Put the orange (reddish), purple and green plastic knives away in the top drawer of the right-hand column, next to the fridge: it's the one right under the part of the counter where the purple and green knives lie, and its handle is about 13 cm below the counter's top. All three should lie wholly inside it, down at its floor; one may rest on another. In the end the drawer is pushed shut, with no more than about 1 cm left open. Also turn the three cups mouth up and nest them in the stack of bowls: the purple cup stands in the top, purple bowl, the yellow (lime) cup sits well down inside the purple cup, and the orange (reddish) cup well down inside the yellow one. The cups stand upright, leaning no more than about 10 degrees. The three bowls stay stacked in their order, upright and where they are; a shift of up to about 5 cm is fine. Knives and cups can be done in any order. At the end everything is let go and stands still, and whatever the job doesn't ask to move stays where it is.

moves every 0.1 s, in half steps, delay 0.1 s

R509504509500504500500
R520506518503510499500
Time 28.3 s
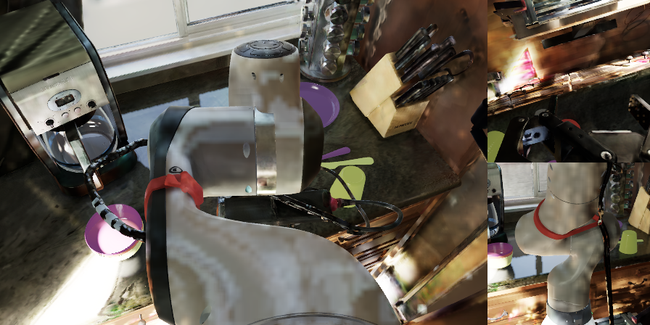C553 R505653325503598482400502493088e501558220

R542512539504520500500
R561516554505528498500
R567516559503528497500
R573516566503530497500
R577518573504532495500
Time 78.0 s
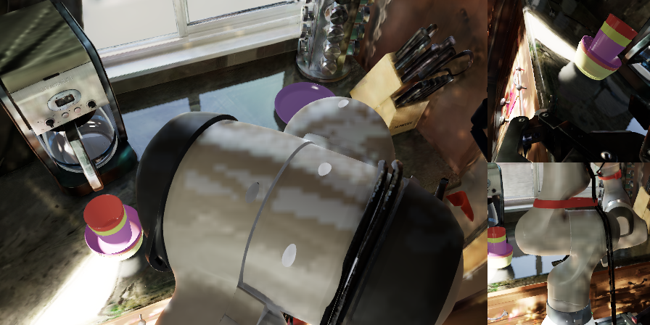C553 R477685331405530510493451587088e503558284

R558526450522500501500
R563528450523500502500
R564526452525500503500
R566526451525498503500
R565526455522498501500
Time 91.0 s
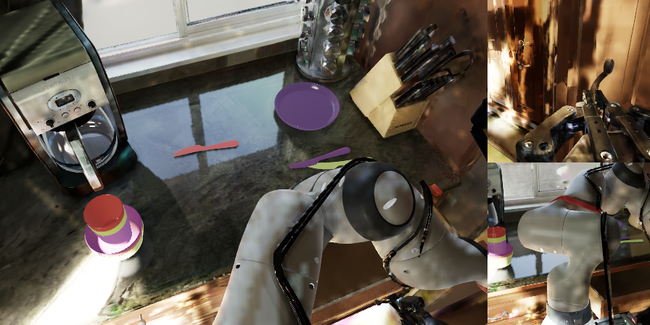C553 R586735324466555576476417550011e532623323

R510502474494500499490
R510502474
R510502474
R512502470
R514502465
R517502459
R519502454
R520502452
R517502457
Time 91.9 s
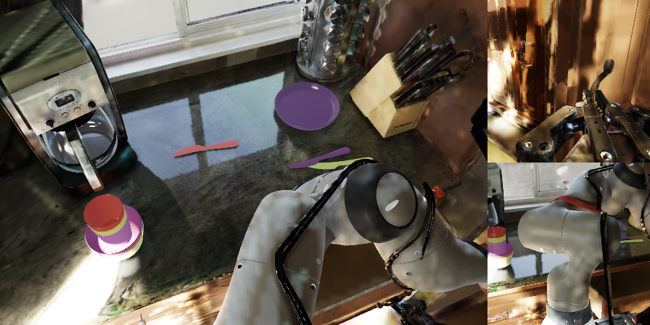C553 R587735322466556576476417550011e533624323

R514502465
R512502470
R512502475
R511502476
R511502476
R511502476
R511502476
R511502476496500500514
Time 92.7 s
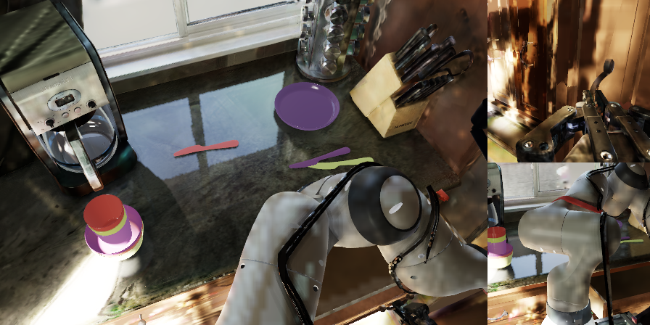C553 R588735320466556576476417550011e535624322

R512502475496500500511
R515492463494502499511
R516482457
R497468454488502492500
R477456454480504486500
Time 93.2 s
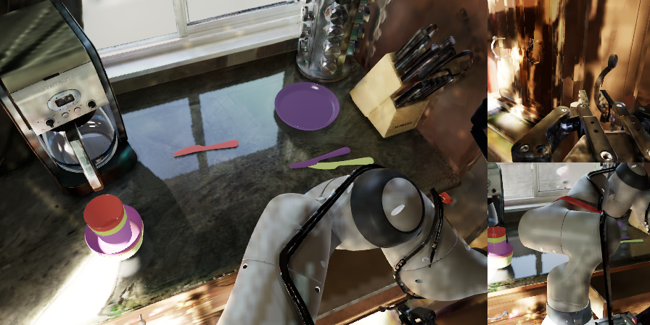C553 R591735316468558575475419552021e535625322

R450450460473508477500
R427446467466510469500
R414438481466512464500
R412432490468514463500
R423418513475518462500
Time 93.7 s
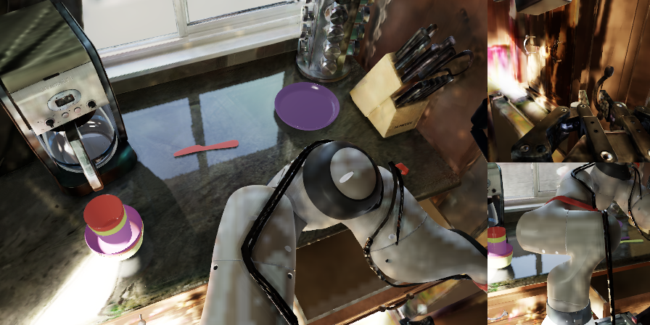C553 R587728307480575562466435568021e518619328

R436406530483522466500
R453392555490526469500
R461382575498526471500
R466384588501526474500
R467390595499524478500
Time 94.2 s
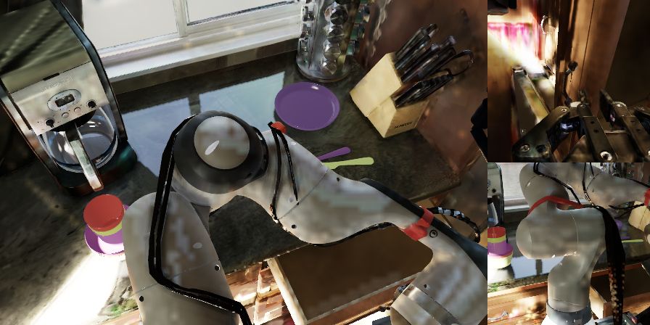C553 R581711316503585552460453579021e480609329

R465414590499520484500
R465436585497514488500
R467454571495512491500
R472468566491508496500
R475476568487506499500e446506464
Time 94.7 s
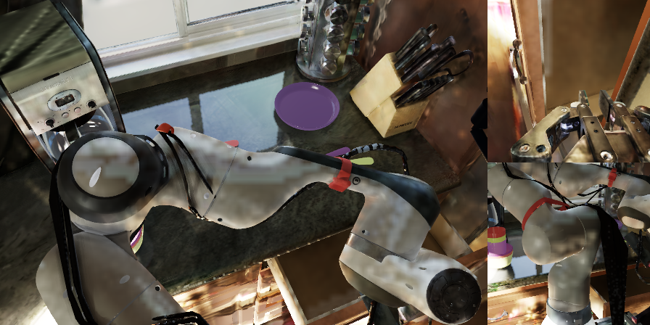C553 R576696335516586549462460583021e452605317

R477480575483504499500
R475482579482502501500
R473484582482502501500
R471486583480502500500
R479490556485502500500
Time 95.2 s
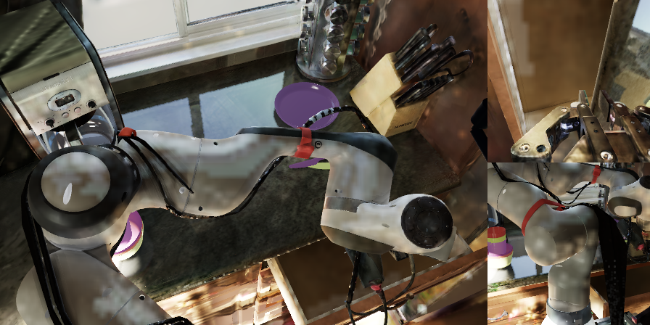C553 R572693351516590541463467587021e445608313

R479492556485502500500
R478492558485502500500
R474492572482502501500
R479494556487502500500
R479494561485502500500
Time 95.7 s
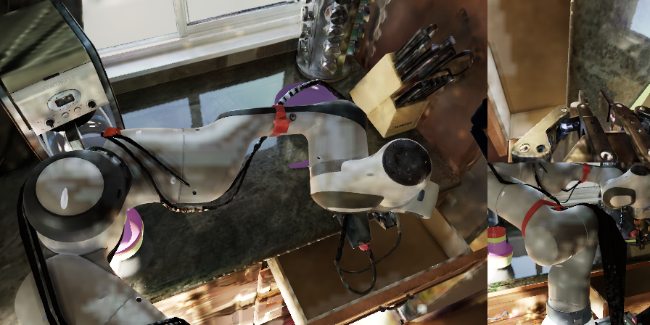C553 R568691365516593533462475589021e443610313

R480496563485502500500
R477496575482502501500
R482500558487502500500
R481500562486502502500
R480502563483502503500
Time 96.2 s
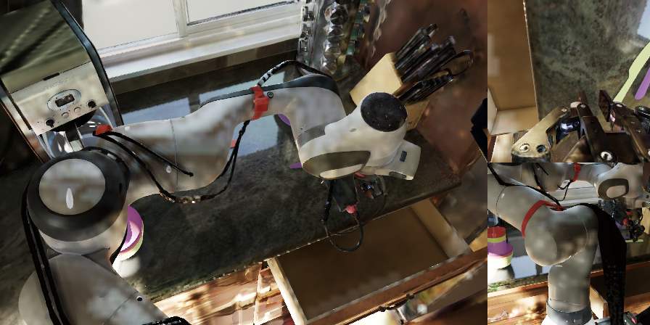C553 R564688378517595526462482591021e444613314

R475498574480502504500
R480500559485502504500
R478500562485502504500
R478502562484500506500
R475500563484500506500
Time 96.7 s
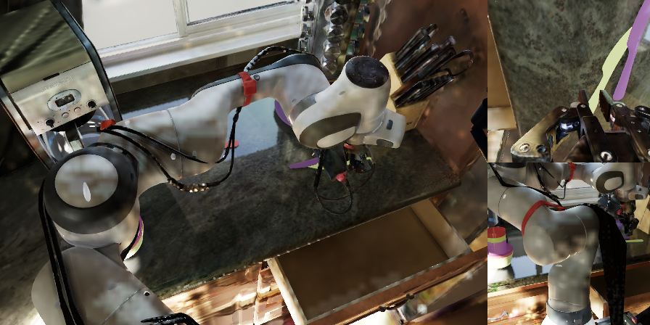C553 R561687391517597518462490592021e447615317

R476498562484500506500
R480498553487502505500
R483500543487502505500
R482502534489502504500
R484502526491502505500
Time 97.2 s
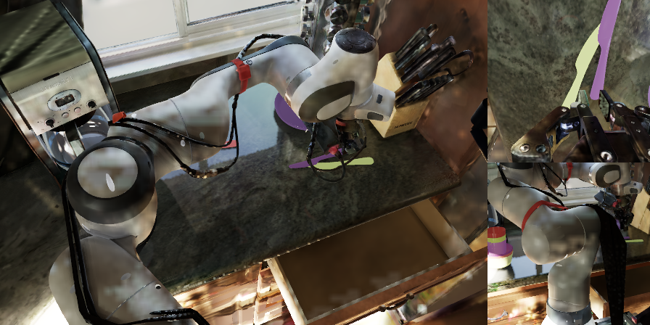C553 R558686401516598511461496592021e452617321

R484502521491502505500
R484502517493502506500
R484500517493502506500
R482500516493502506500
R483500514494502504500
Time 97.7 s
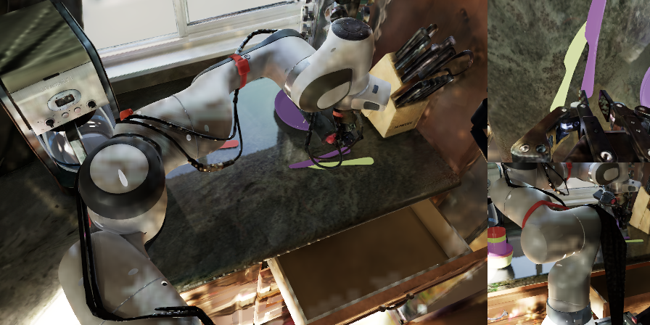C553 R558686406516598508461498592021e455618323

R483502508494502504500
R486502502496502505500
R486502498496502505500
R486502496496502505500
R486502496496502505500
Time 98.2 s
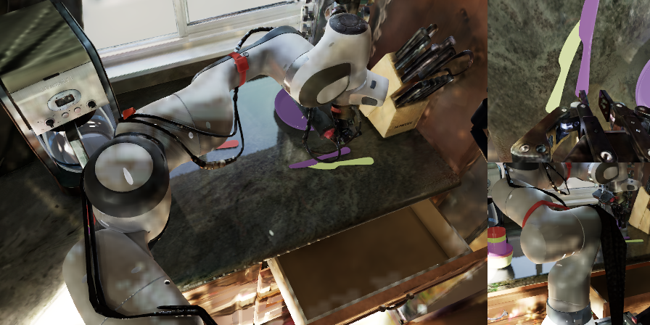C553 R557685408516598507462500592021e456618323

R486502496497500505500
R488502497
R490500498
R492498498
R494498499
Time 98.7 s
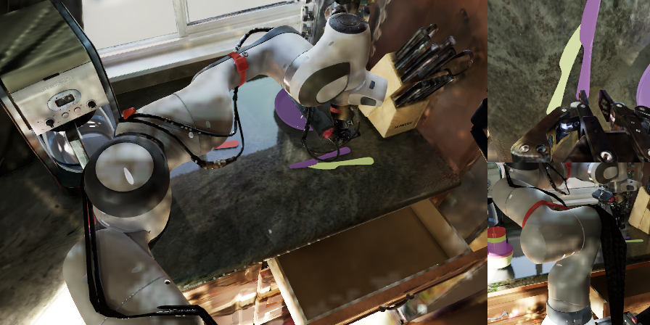C553 R556686407515599506462501592021e456618324

R496498500
R495496502
R495496502
R496496500
R496498500
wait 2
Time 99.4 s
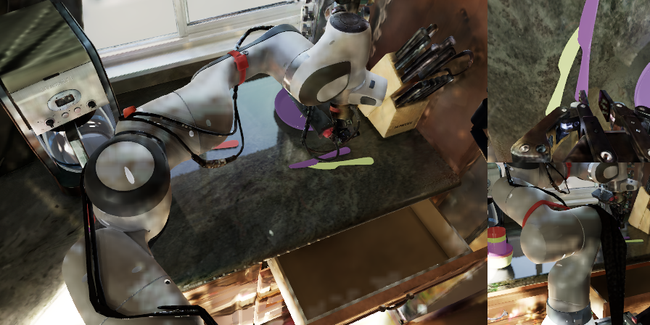C553 R555685407514599506462500592021e456617323

hold
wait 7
R503514497499502497509
R503528499499502497509
R503540499499502497507
R506544501
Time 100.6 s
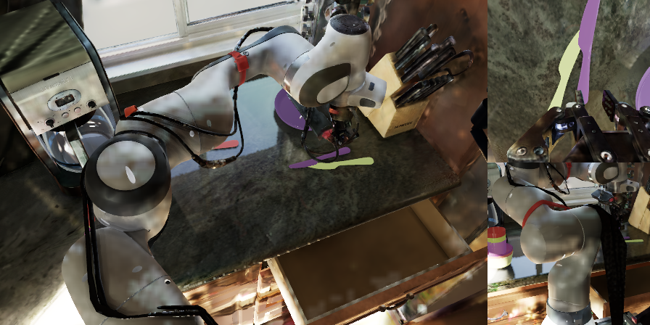C553 R555687407513599505462500592030e456617323

R510542502
R511536505
R513530506503504495500
R514528508504504495500
R516522509504504495500
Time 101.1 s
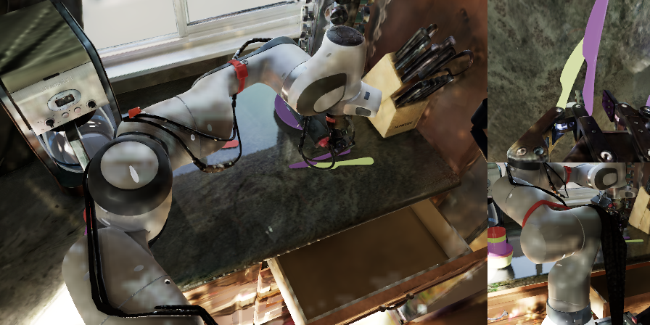C553 R554693406513599504462501592030e456618324

R516524509504502495500
R516524509504502495500
R516524509504502495500
R516518509504502495500e503516503
R516514509504502495500e503514503
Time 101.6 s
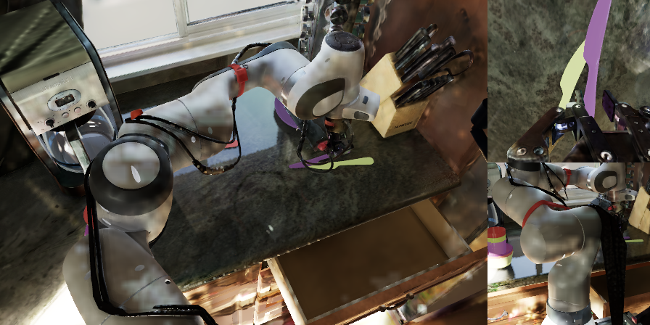C553 R554696406513599503462502593030e456619324

R516510509504502495500
R514506508
R512504508
R510504507
R508506506
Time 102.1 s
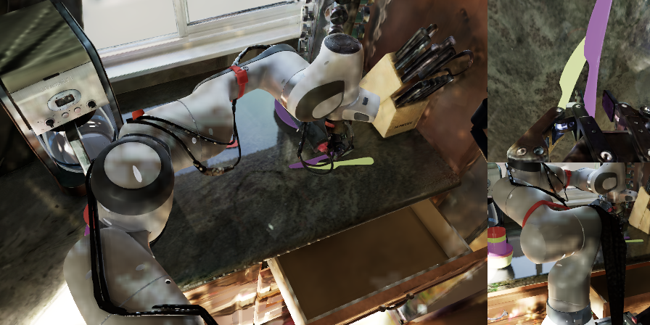C553 R555697406514599504462501593030e456620324

R505506504
R504504502
hold
hold
hold
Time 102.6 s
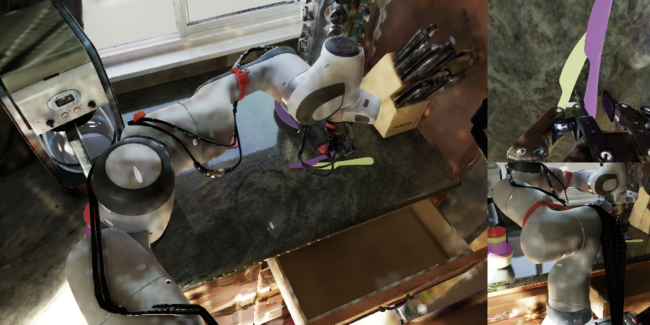C553 R556698407515599505463501593030e456621324

R498496504
R498496504
R498496504
R499496502
hold
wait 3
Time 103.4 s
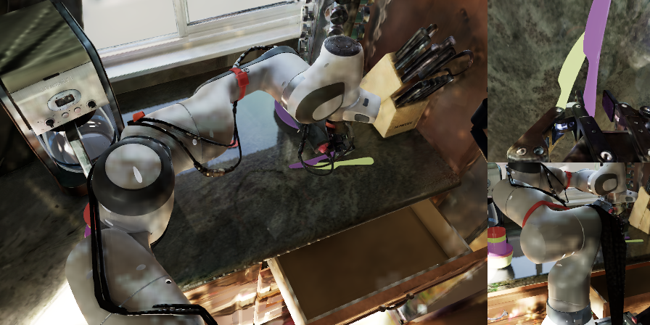C553 R556698407515599505463501593030e456621324

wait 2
R498502499
R498504499
R498508499
R498514499
R498518499
R498522499
R498520499
R498516499
R499512502
R499510502
